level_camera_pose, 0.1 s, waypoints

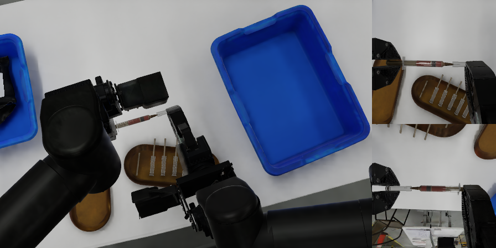R -23 895 193, -31 56 77, -17 -83 54, 8. L -153 892 164, -1 100 3, 30 3 -95, 10. Camera 1021, 0 98 19, 100 0 0
R494724298469556577483417554008 L462723291499600503530503405010

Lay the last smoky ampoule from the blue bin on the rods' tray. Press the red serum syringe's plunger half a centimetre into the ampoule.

R494724298469556577483417554000 L463723292499600503530503405000
